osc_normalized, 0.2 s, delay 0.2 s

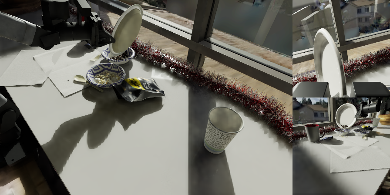R 421 29 150, 97 -20 -13, -22 -96 -16, 5. Camera 58 -543 476, 51 53 -67, 74 -67 3

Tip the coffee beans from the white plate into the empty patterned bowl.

[-0.001, 0.016, -0.012, -0.030, 0.005, 0.003, 1.00]
